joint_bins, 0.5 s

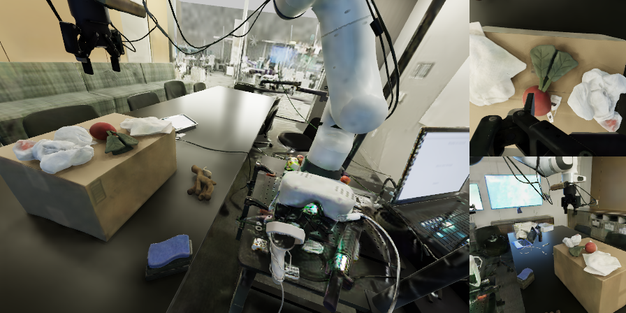R joints -3 29 23 -75 -13 103 14, 684 168 527, 2 -2 -100, -11 99 -2, 87. Camera 195 564 627, 17 -84 -52, -95 -29 15

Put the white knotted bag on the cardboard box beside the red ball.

129 129 128 129 127 128 129 254
